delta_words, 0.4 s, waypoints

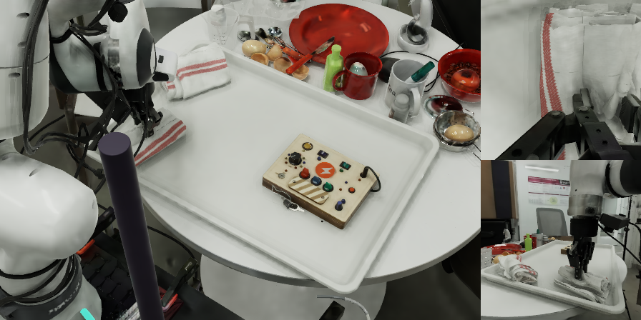R -206 974 917, 0 100 1, -68 0 74, 25. Camera 1024, 0 76 65, 100 0 0

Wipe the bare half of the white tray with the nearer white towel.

R right 73 down 9 near 18 tipnear 1 ccw 5 close 25
